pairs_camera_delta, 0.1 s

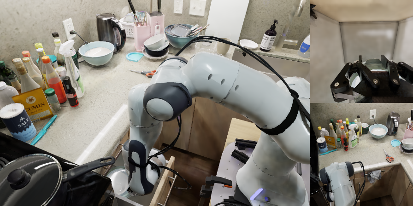R -80 426 1029, 4 77 63, -40 59 -70, 61. Camera 674, 0 -76 -65

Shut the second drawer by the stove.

position x=+7 y=-13 z=-21 rotation rx=+0.1 ry=+0.4 rz=+0.5 grip=-5
